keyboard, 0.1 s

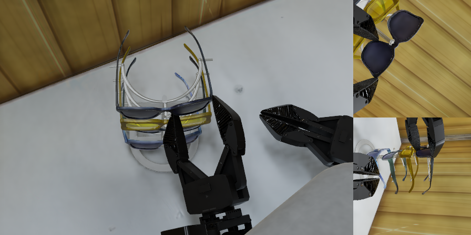R 158 765 297, -92 5 39, 39 -1 92, 4. L 27 670 278, -23 -15 96, 79 -60 9, 70. Camera 891, 0 93 36, 100 0 0

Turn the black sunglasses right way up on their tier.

R> x1 L> a1 f1 s1 x11
